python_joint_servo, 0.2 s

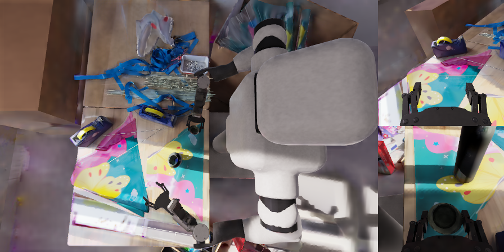R joints -25 27 -16 -96 -11 -10 52, 196 -51 110, 14 84 -52, 99 -15 3, 54. L joints 32 23 -15 -104 -5 -18 -40, 383 249 271, 81 -55 -19, -58 -74 -34, 72. Camera 226 105 1126, 0 -17 -99, -100 -2 0
right.servo_j([-0.437, 0.473, -0.283, -1.682, -0.198, -0.174, 0.914])
right.gripper.move(0.054)
left.servo_j([0.552, 0.400, -0.269, -1.816, -0.091, -0.314, -0.690])
left.gripper.move(0.072)

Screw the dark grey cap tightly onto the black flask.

right.servo_j([-0.430, 0.464, -0.252, -1.643, -0.045, -0.244, 0.986])
right.gripper.move(0.013)
left.servo_j([0.568, 0.416, -0.260, -1.789, -0.110, -0.453, -0.739])
